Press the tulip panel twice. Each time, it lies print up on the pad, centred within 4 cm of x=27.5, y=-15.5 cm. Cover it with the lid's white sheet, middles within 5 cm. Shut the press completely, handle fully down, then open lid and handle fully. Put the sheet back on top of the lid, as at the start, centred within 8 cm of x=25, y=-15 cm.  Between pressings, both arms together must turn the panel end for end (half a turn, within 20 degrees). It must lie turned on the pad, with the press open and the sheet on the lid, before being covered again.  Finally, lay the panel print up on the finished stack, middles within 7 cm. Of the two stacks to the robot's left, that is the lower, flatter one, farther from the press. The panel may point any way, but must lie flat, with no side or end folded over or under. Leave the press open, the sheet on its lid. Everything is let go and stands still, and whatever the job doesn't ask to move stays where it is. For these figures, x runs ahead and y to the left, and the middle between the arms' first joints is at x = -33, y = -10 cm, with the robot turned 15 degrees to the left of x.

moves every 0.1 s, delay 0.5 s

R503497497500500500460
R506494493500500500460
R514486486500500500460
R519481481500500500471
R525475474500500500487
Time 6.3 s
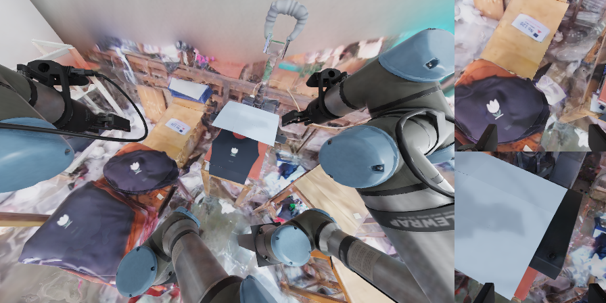C556 R568584341496587548599499511088 L413583321493586550599501512088

R528472470500500500495
R530470468
R531470469
R531470468
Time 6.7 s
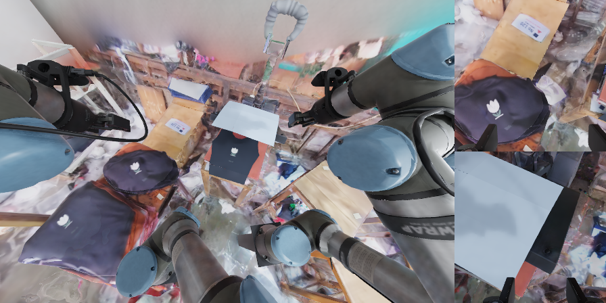C556 R571582338496588548599499511049 L413583321493586550599501512088

R531470468
R527473471
R524476475
R516484483
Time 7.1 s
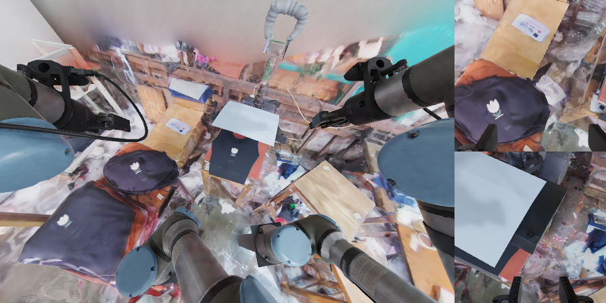C556 R583571326496588548599499511039 L413583321493586550599501512088

R512488488
R505495495
R503497497
hold
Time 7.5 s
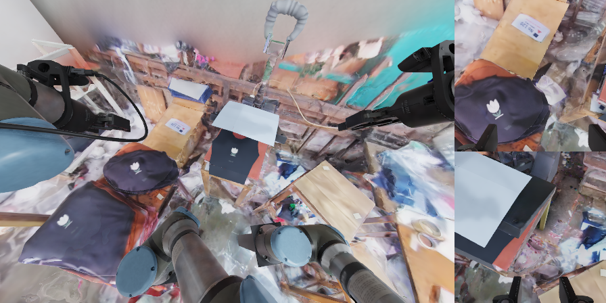C556 R592562316496588548599499511039 L413583321493586550599501512088

hold
L500500500500500500460
L500500500500500500460
L500500500500500500460
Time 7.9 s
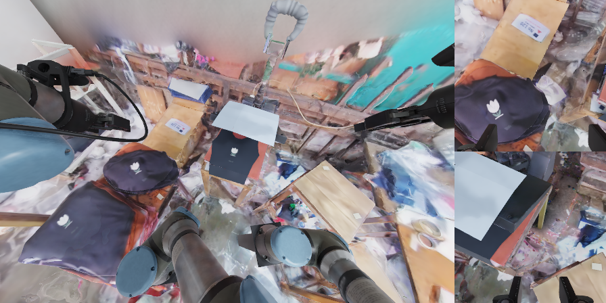C556 R596558312496588548599499511039 L413583321493586550599501512088

L500500500500500500460
L500500500500500500471
L500500500500500500481
L500500500500500500490
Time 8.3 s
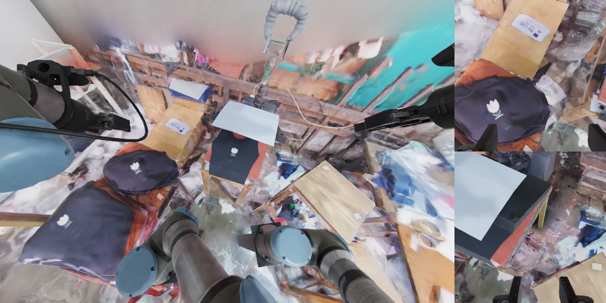C556 R596558312496588548599499511039 L413583321493586550599501512080

hold
hold
L500500501
L498502504
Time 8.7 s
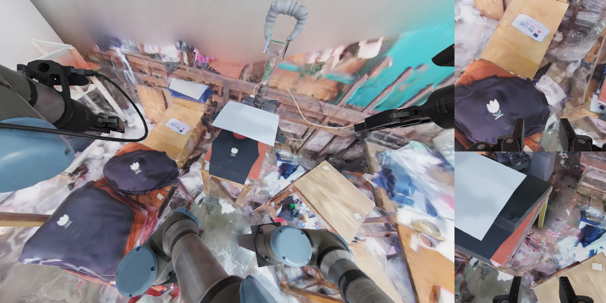C556 R596558312496588548599499511039 L413583321493586550599501512033

L497506509501501500500
L495510515502502501500
L495514520502502501500
L494517525502503501500
L495521528503503501500
L497525532504504501500
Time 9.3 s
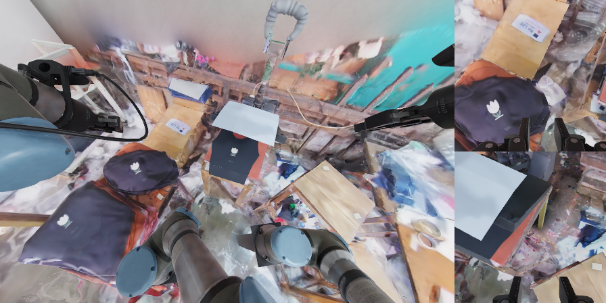C556 R596558312496588548599499511039 L413583322493586550599501512028

L500528535504504501500
L503531537504504501500
L508534537505504501500
L512537537505505501500
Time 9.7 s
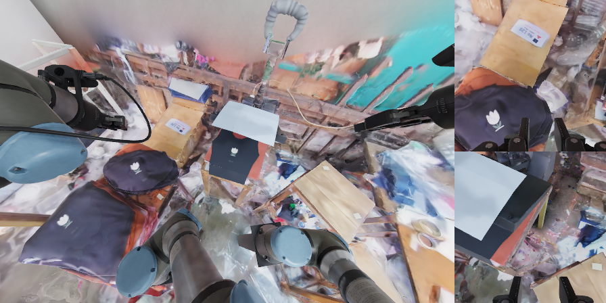C556 R596558312496588548599499511039 L411588330494585553600502509028

L517539536505506500500
L522541535505506500500
L528542532506506500500
L534543529507506500500
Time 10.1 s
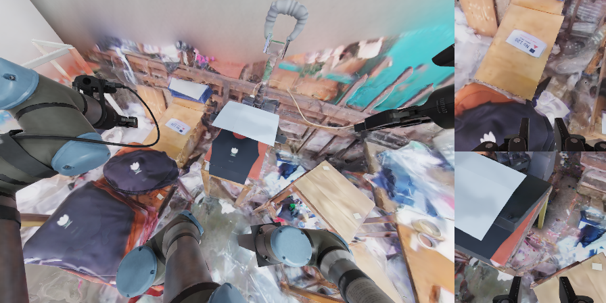C556 R596558312496588548599499511039 L411598342495581558600503504028

L538543524507506500500
L543543520506506499500
L546542514506507499500
L549540508506507498500
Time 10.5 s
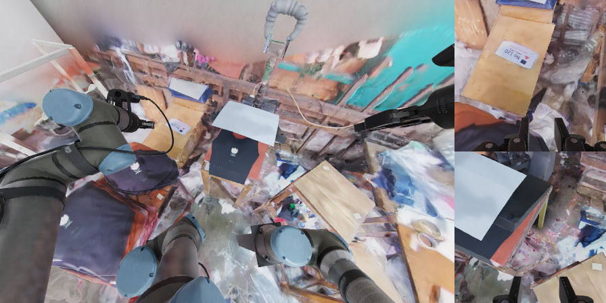C556 R596558312496588548599499511039 L417612356499577564600504497028

L551538502507507498500
L552535497506507498500
L552533491506507498500
L552529486506507498500
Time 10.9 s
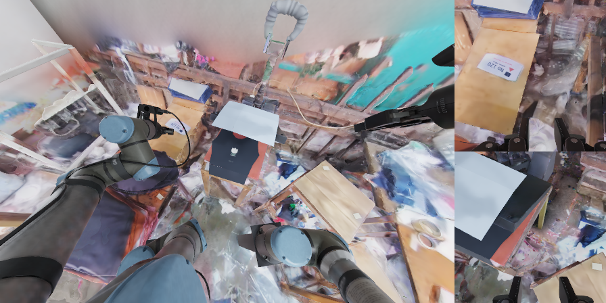C556 R596558312496588548599499511039 L434629365505571571599505489028

L550525482506506497500
L548522479505506497500
L545519477505506497500
L542516475504506498500
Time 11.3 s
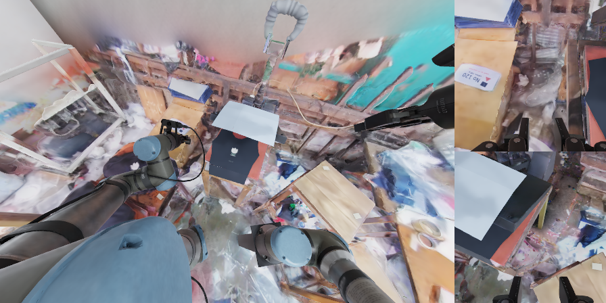C556 R596558312496588548599499511039 L450641365512565575598504481028

L538512474504506497500
L533509474504505497500
L529507475504505497500
L526506477503504498500
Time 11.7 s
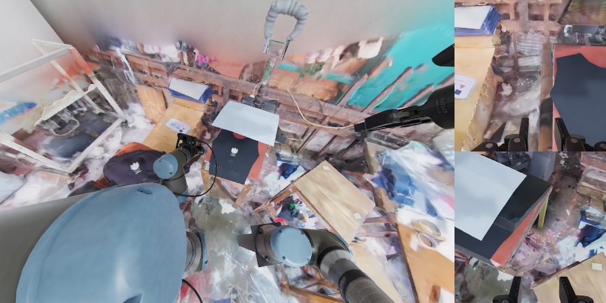C556 R596558312496588548599499511039 L468650359520559579596502474028

L521504480502503498500
L517503484501502499500
L511502488501502499500
L507501493
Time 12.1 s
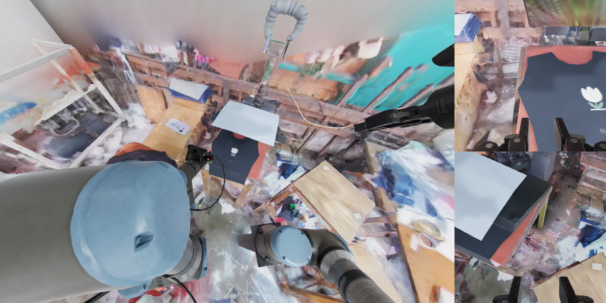C556 R596558312496588548599499511039 L482654349528553580594501467028

L502501497
hold
hold
hold
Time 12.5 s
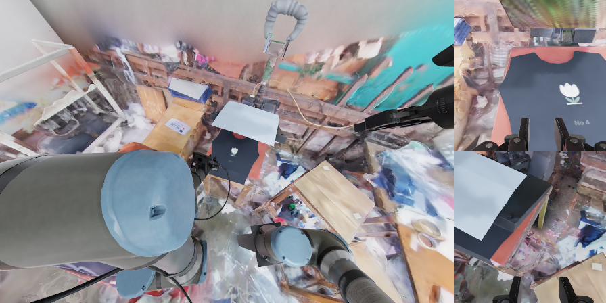C556 R596558312496588548599499511039 L489655343532550580593500463028

hold
L498506510499499500500
L493522534495497501500
L488543563492494503500
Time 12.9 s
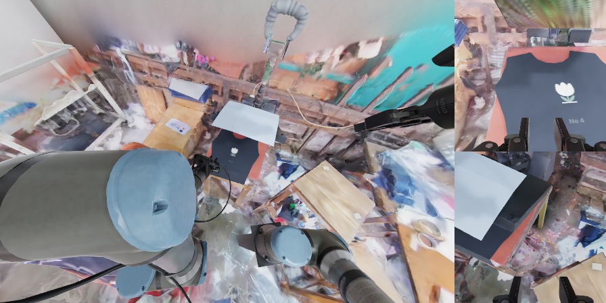C556 R596558312496588548599499511039 L490655341533550580593500462028

L486559578489492504500
L488562573490493504500
L492547551493495503500
L497523523497498501500
L500506505
hold
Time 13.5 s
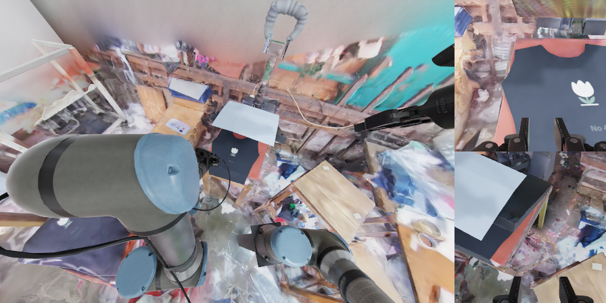C556 R596558312496588548599499511039 L487665356528556578594499467028

hold
hold
L500501501
L500502500
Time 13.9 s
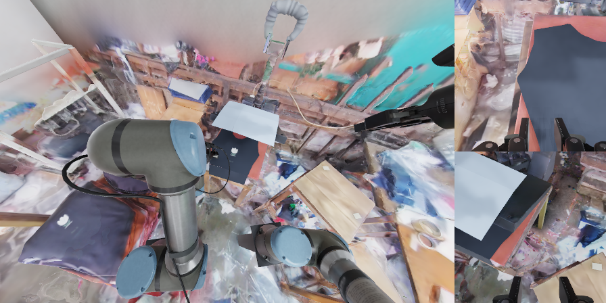C556 R596558312496588548599499511039 L485680372522563575596500472028

L500502500
L500502500
L500503500
L500503500
L500503500
L501503501
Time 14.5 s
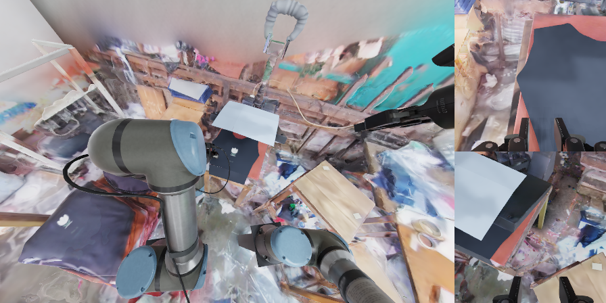C556 R596558312496588548599499511039 L485681372522563575596500472028

L501503501
L501502501
L500502500
L500503500
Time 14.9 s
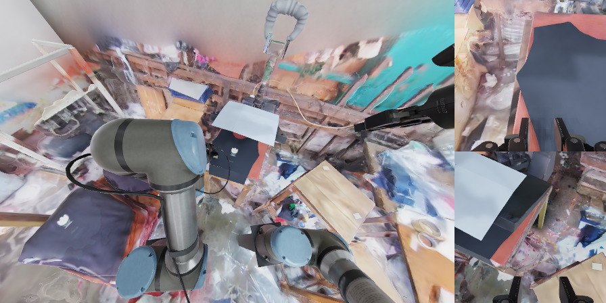C556 R596558312496588548599499511039 L485682372522563575596500472028

L500503500
L500503500
L501502501
L501503501
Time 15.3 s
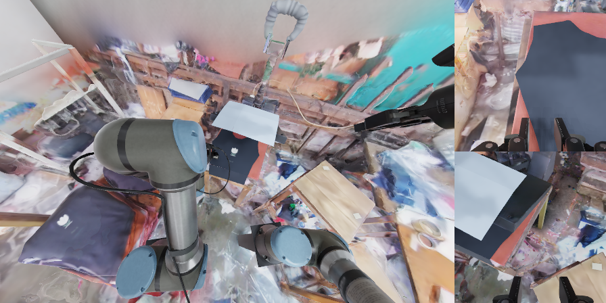C556 R596558312496588548599499511039 L485683372522563575596499472028

L501503501
L500503500
L500503500
L500500500
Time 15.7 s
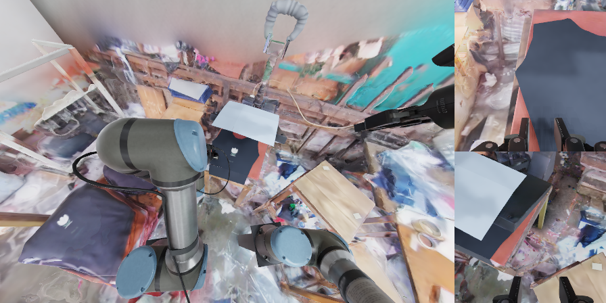C556 R596558312496588548599499511039 L485684372522563575596499472028

hold
hold
hold
hold
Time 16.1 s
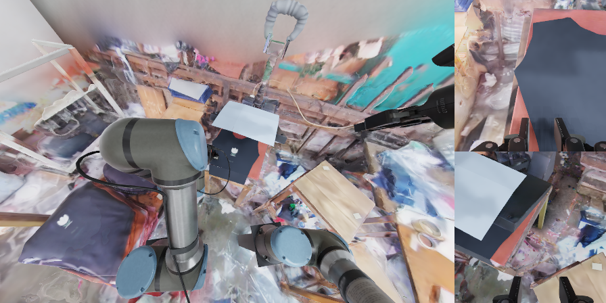C556 R596558312496588548599499511039 L485684372522562575596500472028

L500499500500500500472
L500499500500500500472
L500499500500500500472
L500500500500500500487
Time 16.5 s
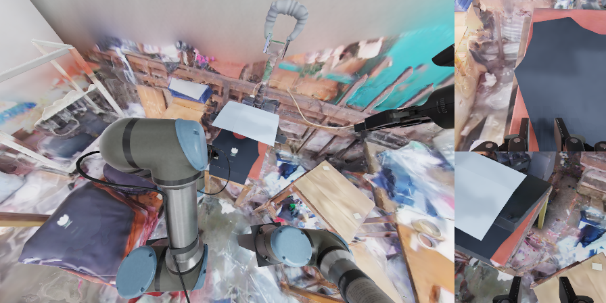C556 R596558312496588548599499511039 L485684372522563575596500472028

hold
hold
hold
hold
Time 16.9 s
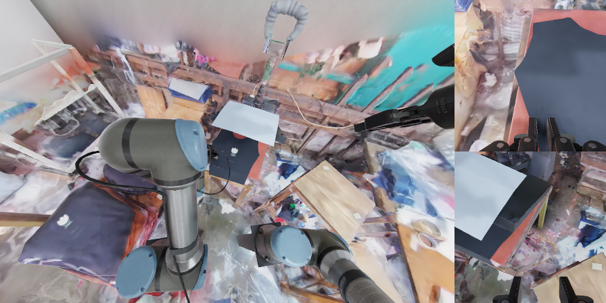C556 R596558312496588548599499511039 L485684372522563575596500472000

hold
L500500501
L500500500
hold
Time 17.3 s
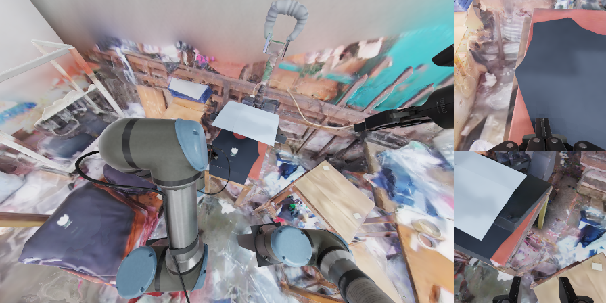C556 R596558312496588548599499511039 L485684372522563575596500472000

hold
hold
hold
hold
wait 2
